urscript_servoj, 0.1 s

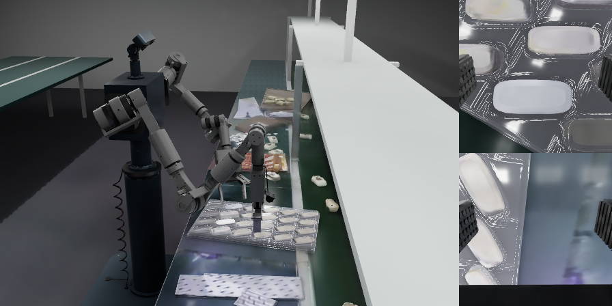R joints -60 79 118 -106 18 139 -2, 461 -419 87, 2 -3 -100, 0 -100 3, 81. L joints 25 112 -36 -79 -36 74 -25, 358 -170 53, 19 -53 -82, -94 -35 1, 81. Camera 504 -1776 834, -9 93 -34, 99 10 0
servoj([-1.0517, 1.3846, 2.0641, -1.8565, 0.3183, 2.4338, -0.0317]) # right
rq_move(0) # right
servoj([0.4385, 1.9585, -0.6225, -1.3807, -0.6350, 1.2961, -0.4319]) # left
rq_move(0) # left

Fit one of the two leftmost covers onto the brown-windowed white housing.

servoj([0.4349, 1.9556, -0.6232, -1.3832, -0.6308, 1.2970, -0.4345]) # left
